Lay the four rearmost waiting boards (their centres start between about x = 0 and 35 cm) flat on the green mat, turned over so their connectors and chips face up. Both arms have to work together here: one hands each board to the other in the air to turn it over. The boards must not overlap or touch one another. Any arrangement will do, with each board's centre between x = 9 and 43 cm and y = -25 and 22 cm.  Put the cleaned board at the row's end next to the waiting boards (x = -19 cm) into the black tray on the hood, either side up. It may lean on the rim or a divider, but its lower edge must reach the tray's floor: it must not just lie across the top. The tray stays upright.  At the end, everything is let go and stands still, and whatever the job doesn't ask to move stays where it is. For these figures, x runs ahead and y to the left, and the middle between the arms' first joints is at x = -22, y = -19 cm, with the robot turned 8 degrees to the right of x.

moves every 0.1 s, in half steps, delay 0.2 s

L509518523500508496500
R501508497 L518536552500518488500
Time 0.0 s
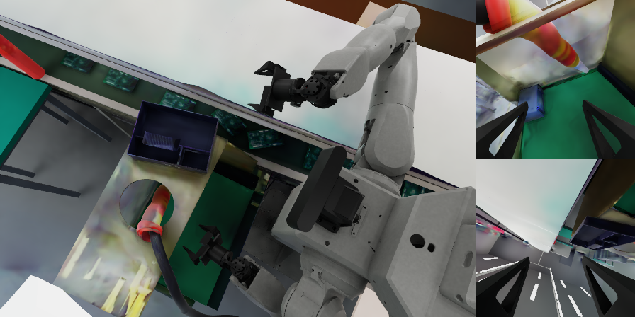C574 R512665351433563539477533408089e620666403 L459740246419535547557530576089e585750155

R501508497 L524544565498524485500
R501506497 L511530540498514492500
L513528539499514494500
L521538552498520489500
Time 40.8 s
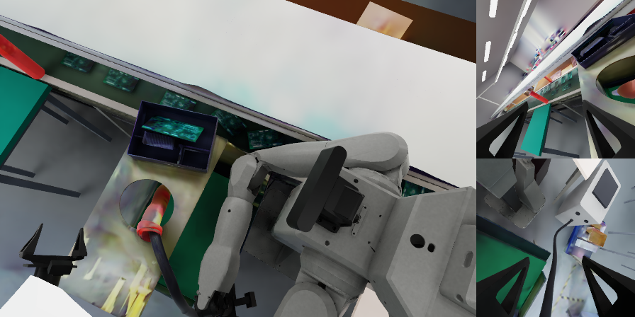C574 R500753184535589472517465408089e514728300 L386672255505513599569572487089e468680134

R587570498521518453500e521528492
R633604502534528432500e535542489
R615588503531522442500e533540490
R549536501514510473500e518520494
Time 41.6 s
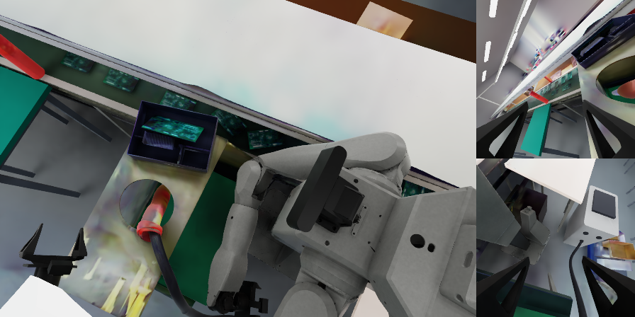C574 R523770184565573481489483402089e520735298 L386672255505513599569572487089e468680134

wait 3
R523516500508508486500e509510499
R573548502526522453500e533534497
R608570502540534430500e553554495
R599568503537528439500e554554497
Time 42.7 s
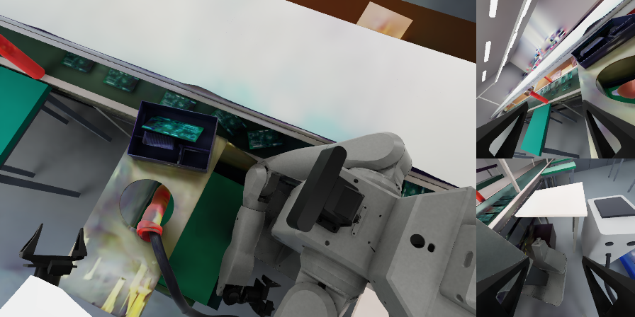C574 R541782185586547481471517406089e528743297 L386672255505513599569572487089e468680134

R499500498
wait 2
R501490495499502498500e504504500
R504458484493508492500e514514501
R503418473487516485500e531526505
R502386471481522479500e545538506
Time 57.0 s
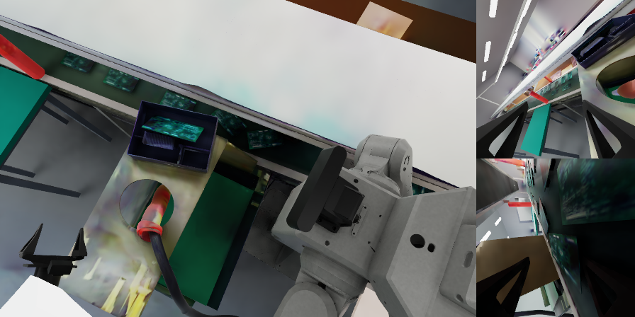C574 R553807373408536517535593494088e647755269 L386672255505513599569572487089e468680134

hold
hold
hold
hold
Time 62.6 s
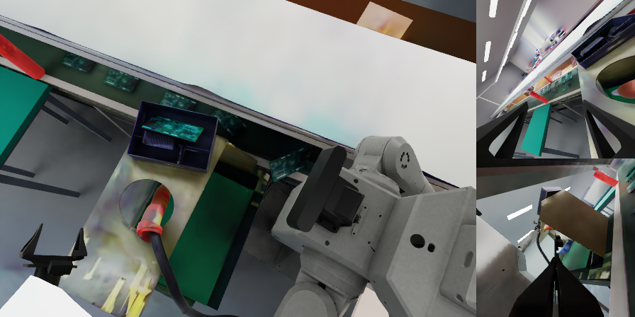C574 R573777332408466482462581545002e667738261 L386672255505513599569572487089e468680134

R392456394556486514498e486506487
R394442397559490519498e484508488
R415440417551494521498e486508492
R447456448532496516498e490506494
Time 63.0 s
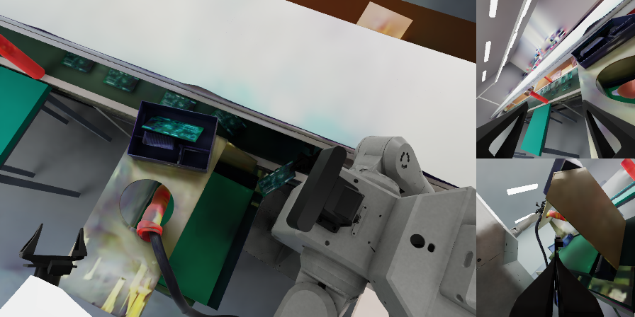C574 R557772314412470464453561564002e666738260 L386672255505513599569572487089e468680134

R478482483513500506498e495504499
R495498503
R499502503
hold
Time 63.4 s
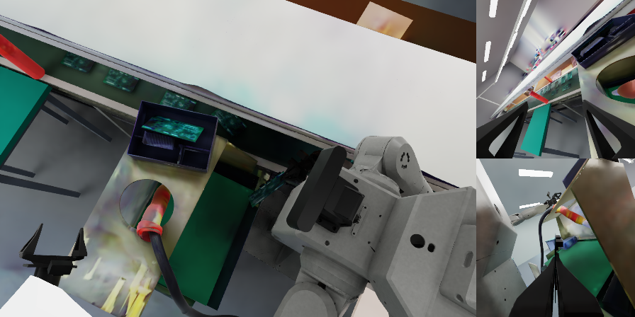C574 R547765304416469456446543573002e664739259 L386672255505513599569572487089e468680133

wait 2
L503500501e500500500
L508500507501500497500e502502499
L517504513502502496500e502504499
L526504522503504494500e500506500
L538504529503506494500e500506500
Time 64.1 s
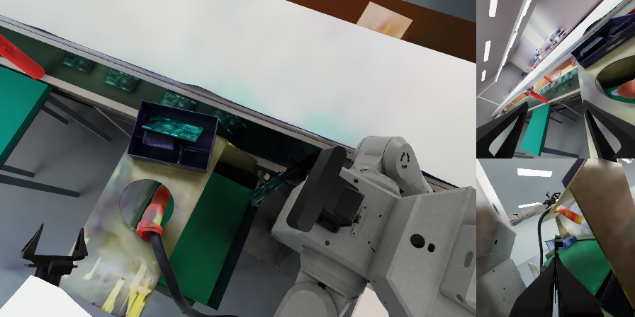C574 R547765304415470456447543573002e664739259 L386673255505513599569571488089e468681133

L544506537504506491500e502508499
L554506541505506488500e502510499
L562508543505508488500e504512500
L570512545504510486500e504514500
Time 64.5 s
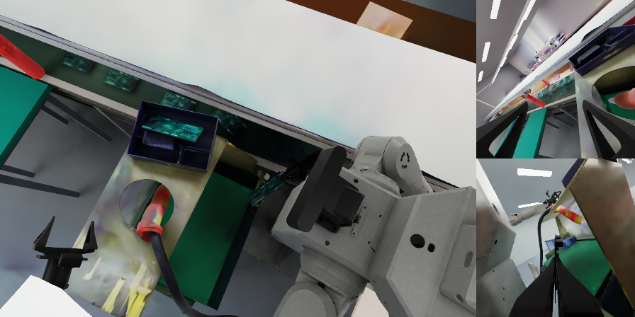C574 R547765305415470456447542573002e664739259 L393673260508510599572568487089e469682133

L576514548503510485500e504516500
L584512549504510484500e506518499
L590510547504510484500e508518498
L596514546503510482500e508518498
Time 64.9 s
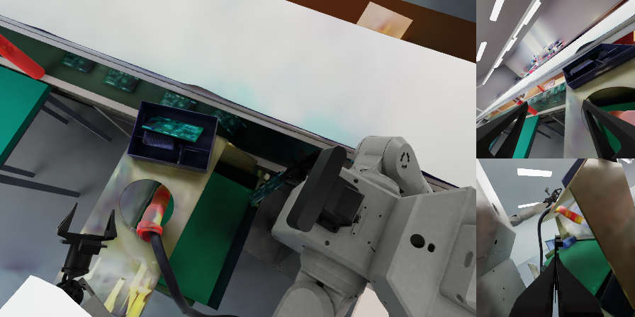C574 R547765305415470456447542573002e664739259 L407674269515506599577562485089e470684133

L601514543502512480500e508518498
L606514540502512480500e510520497
L609510536502512480500e510520497
L613510532501512478500e511520496
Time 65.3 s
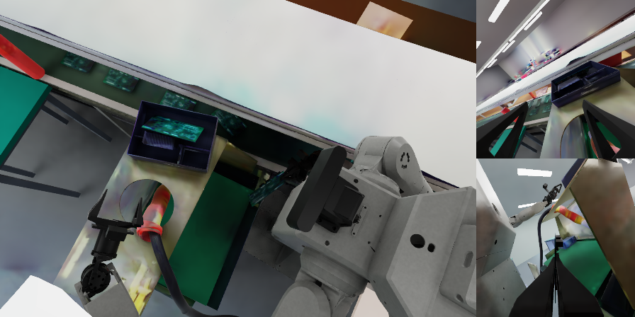C574 R547765305415470456447542573002e664739259 L425675277522501598583552481089e471687132

L617510530500512479500e511520496
L616508525500512479500e511518496
L618506520498514480500e511518496
L616502513498512480500e513518495
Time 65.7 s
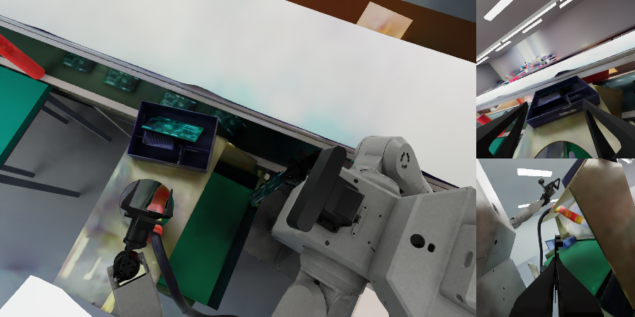C574 R547765305415470456447542573002e664739259 L447676284529496596588541475089e473691131

L614500510498512480500e515518494
L614504505496512481500e515518494
L609502501496512481500e515516494
L607498498497512483500e515516494
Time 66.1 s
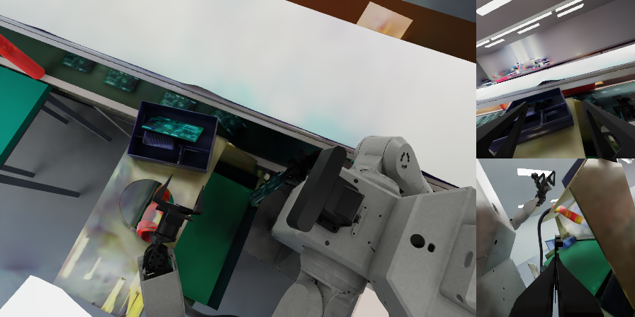C574 R547765305415470456447542573002e664739259 L470675286536493593590529468089e476694130

L603498494496512486500e515514494
L596496490495510487500e514512492
L592496488495510487500e514512492
L588496488495510487500e515512494
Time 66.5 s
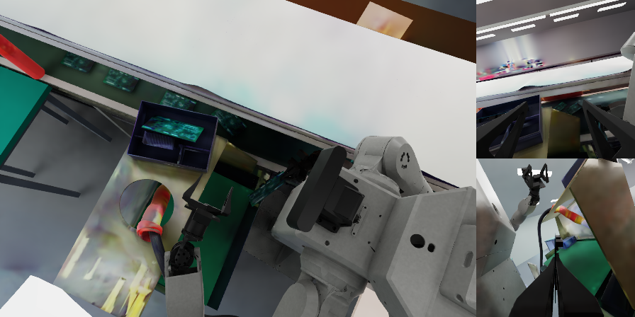C574 R547765305415470456447542573002e664739259 L490675285542491590590519460089e478697129

L578498487496508489500e513510495
L569496488497506490500e510508494
L560496488495506491500e509506495
L551496489496506493500e507506496
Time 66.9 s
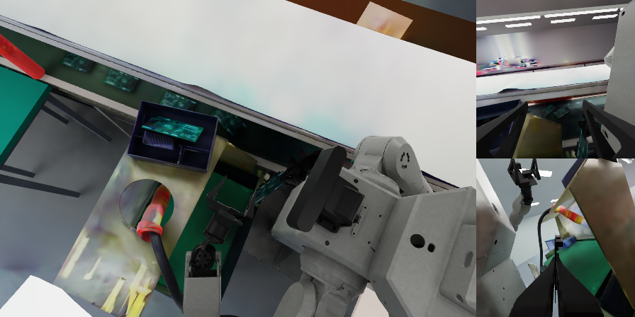C574 R547765305415470456447542573002e664739259 L506674283546490588588511455089e481699128

L538494490498504497500e507506496
L528498493498504497500e505504497
L519500496e502504499
L508500498e502502499
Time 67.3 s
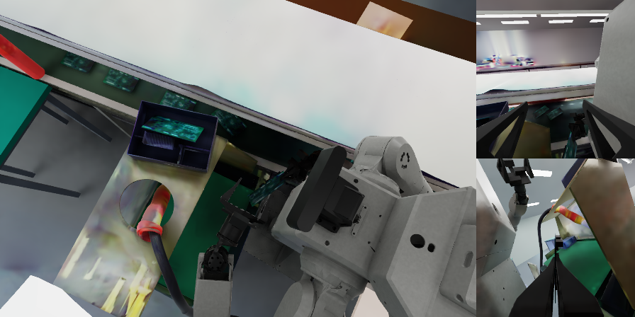C574 R547765305415470456447542573002e664739259 L515673281549491587587506451089e482699127

L504500500
hold
hold
hold
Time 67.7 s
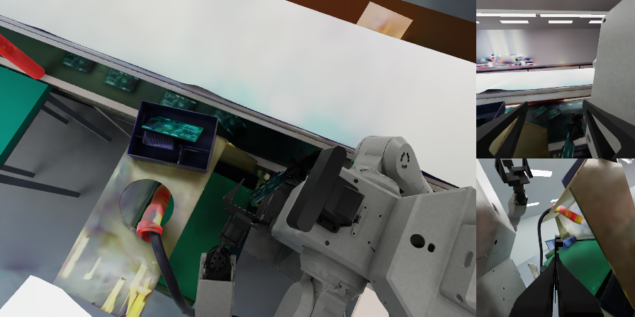C574 R547765305415470456447542573002e664739259 L516673281550490586587505451089e483700127

hold
Le500502500
L498502501e503506501
L496506500e505514504
L494512501501502502500e507524505
L492518502502504503500e511532507
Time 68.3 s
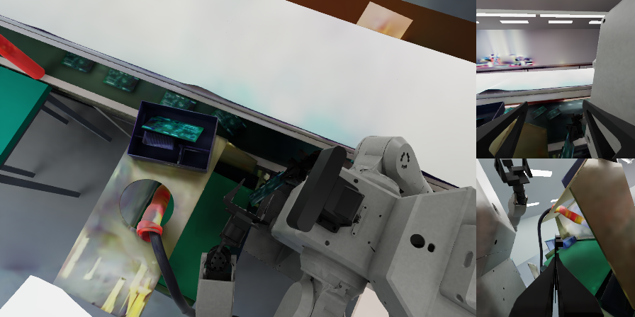C574 R547765305415470456447542573002e664739259 L517673281550490586587505451089e483701127

L486520504e515540510
L481526504501502502500e519544510
L480530502501502502500e525550511
L477536504501502502500e529554511
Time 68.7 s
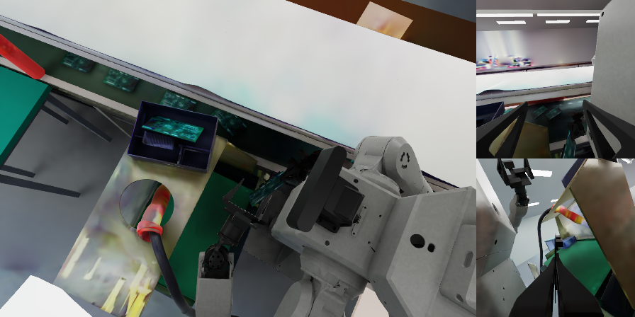C574 R547765305415470456447542573002e664739259 L516676281552490585585508448089e485707128

L476542502501500502500e535558512
L474548503499500503500e542560513
L473554502e547564514
L470560501497498499500e555564515
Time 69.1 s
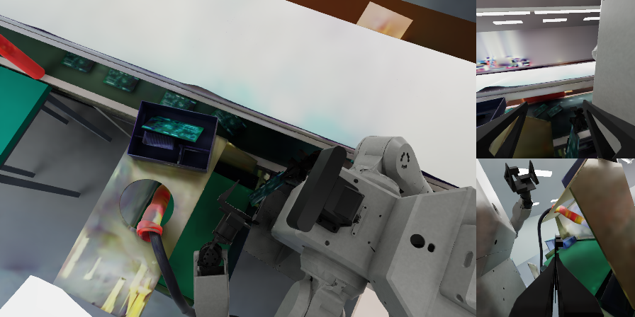C574 R547765305415470456447542573002e664739259 L512683281554492584584511447089e491718131

L472568500495498499500e561562513
L473574497493498500500e565562516
L474578494492496498500e571560514
L473582493491494496500e578556515
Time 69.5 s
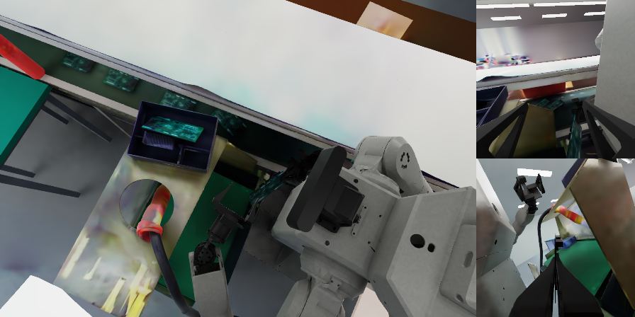C574 R547765305415470456447542573002e664739259 L507695281554495584584512447089e501730133

L478590490487496494500e582552515
L480594486486496492500e583548516
L484594484486494492500e587542514
L489598481485494490500e589536513
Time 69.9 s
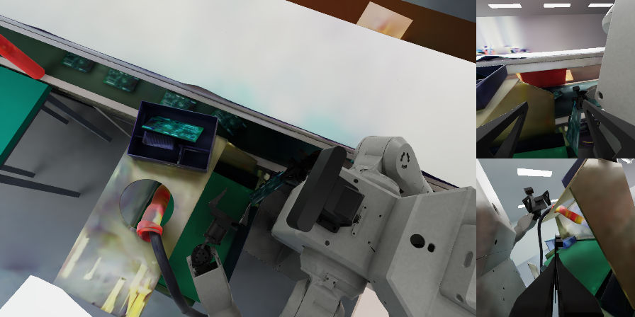C574 R547765305415470456447542573002e664739259 L502711279552501585585507448089e516740136

L495598475484494488500e590532515
L498598473482494489500e590526515
L504596470481496488500e587522514
L510592469483496487500e584516514
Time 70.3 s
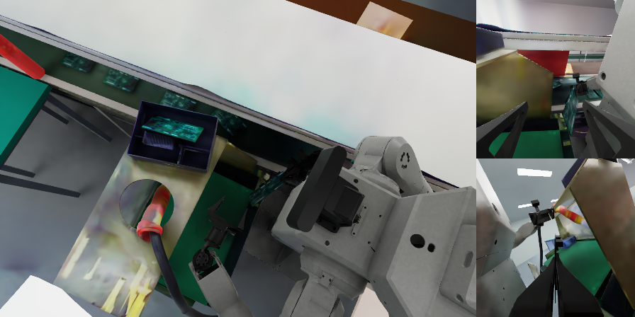C574 R547765305415470456447542573002e664739259 L500730275550508586587497450089e533747139

L511588468485496486500e581512513
L518582467485496486500e577508513
L519576468485496486500e572504512
L519566468486496487500e564502511
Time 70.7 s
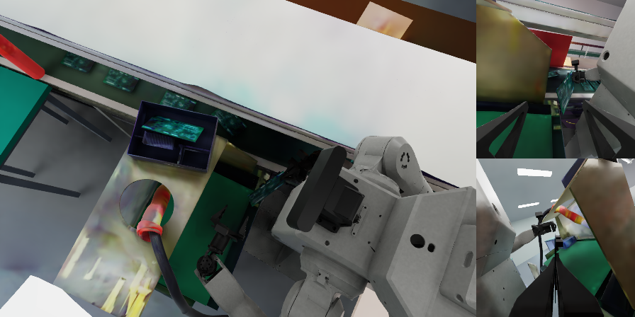C574 R547765305415470456447542573002e664739259 L502748268549515586587485453089e548750142

L521558472487498489500e554500510
L518550476490498490500e546498508
L516540479492498491500e536498507
L511530482493498492500e528498505
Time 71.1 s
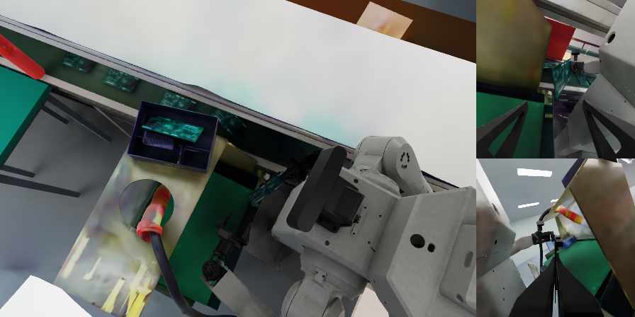C574 R547765305415470456447542573002e664739259 L505760263549519585586474456089e560751144

L507518489495500496500e518498503
L504510495e507500500
L499504498
L499504498
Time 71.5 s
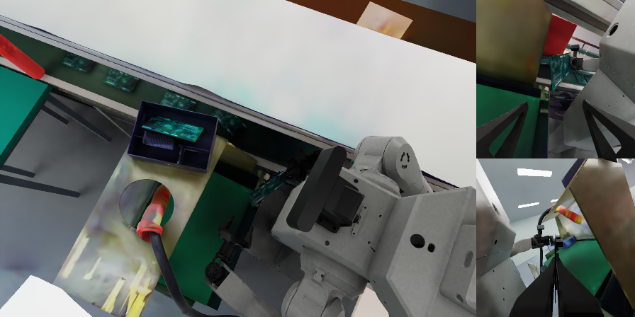C574 R547765305415470456447542573002e664739259 L508765260549520585585469458089e565750145

L499504498
L499504498
L499504498
hold
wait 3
